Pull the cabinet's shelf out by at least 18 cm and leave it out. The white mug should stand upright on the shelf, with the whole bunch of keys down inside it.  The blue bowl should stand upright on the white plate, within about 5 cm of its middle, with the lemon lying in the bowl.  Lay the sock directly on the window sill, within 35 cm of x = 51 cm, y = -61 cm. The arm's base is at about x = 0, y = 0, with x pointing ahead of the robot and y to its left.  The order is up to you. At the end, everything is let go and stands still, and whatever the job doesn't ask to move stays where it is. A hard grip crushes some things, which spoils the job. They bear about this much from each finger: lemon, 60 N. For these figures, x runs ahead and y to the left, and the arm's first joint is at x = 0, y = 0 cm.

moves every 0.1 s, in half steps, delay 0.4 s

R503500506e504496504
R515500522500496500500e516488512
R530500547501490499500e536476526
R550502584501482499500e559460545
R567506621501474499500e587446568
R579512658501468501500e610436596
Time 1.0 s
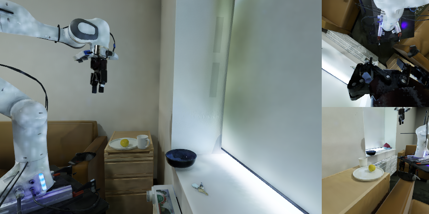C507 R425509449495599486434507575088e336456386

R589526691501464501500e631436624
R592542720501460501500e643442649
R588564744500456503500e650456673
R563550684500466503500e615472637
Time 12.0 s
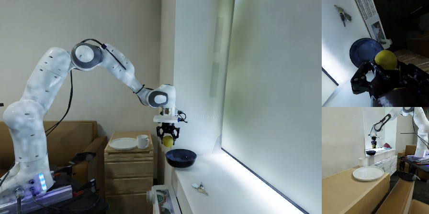C507 R512585488500600498405501530066e415466442

hold
R525514497
R551530496
R575544497
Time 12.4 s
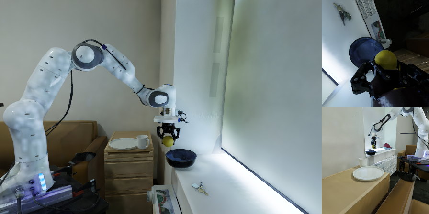C507 R512585489500600499405500530066e416467443

R564540500
R567550502
R568556504
R575562505
R560548504
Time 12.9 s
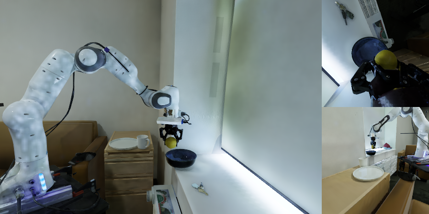C507 R516587488500600499405500530066e419469443

R547562503
R534574505
R527586506
R521568507
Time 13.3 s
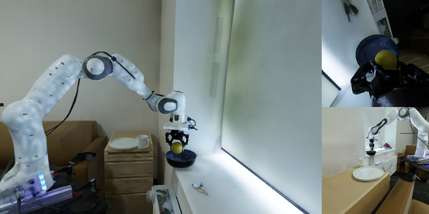C507 R526596487500600500405500530066e426479445

R521552507
R520538508503500494490
R520524508503500494490
R519518507503500494490
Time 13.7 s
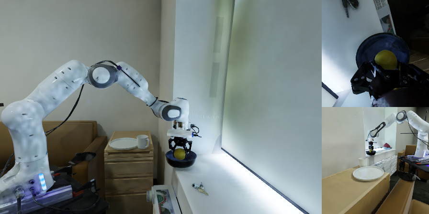C507 R529606487498600499405498530066e431487446

R516508507501500493519
R511502505501500493519
R509498505501498493519
R507496504501498493513
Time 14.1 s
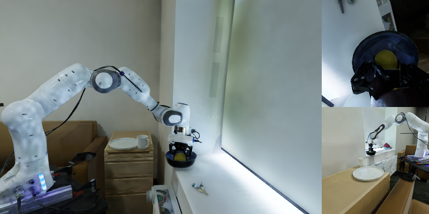C507 R530612487497600499405497531066e433492447

R504474504501500493500
R503448503
R499418504497502486500
R487394505495506479500
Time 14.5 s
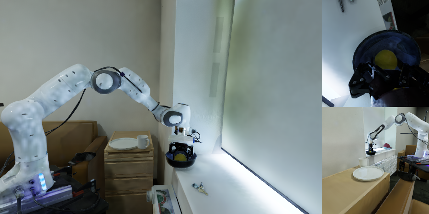C507 R531613487497600499405497530083e434493447

R454410511489508473480
R420434515486512471480
R415464511488510475483
R404484508488510475469
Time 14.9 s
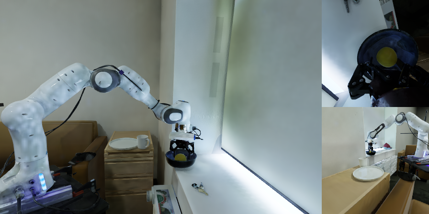C507 R533607488500600500405500530085e432490447

R409492500489510476477
R415494497489510476479
R432492493494508480489
R426470499497504486500
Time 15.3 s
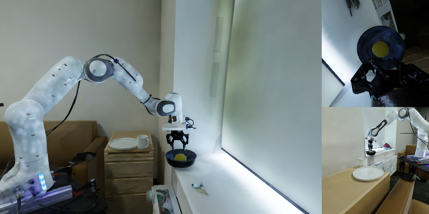C507 R527597494511599496406511533064e424479449

R419448504498502490500
R435450499500502492500
R450460494500502492500
R467476485500502494500
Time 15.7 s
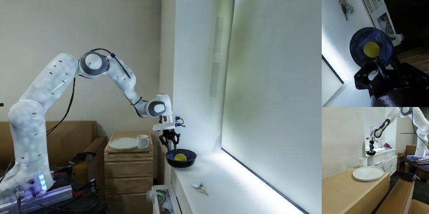C507 R519598496518598491409520536042e418474453

R477490481500502494500
R484496482500502494500
R484496485500502494500
R484496491
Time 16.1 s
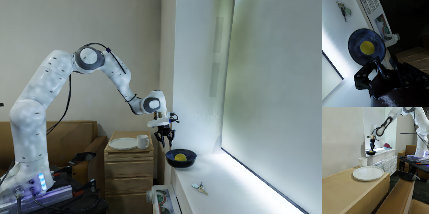C507 R511592499520598491409522536043e412468452

R484498493
R489500497
R494500497
hold
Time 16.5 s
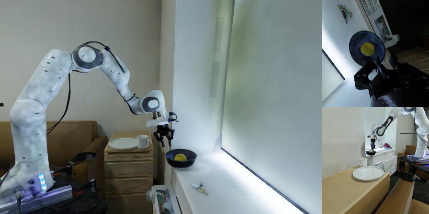C507 R510592497521597491410523536043e411466451

R504502498
R504502501
R506502503
R504502504
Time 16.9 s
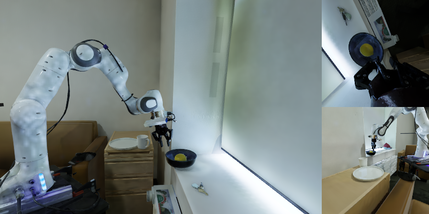C507 R508591497522597491410524537043e409465451

R504502504
R504502504
R504502504
R504502504
R513530501
R520558499
R527584498
R532602495
R532590495
R531570496
R527546501
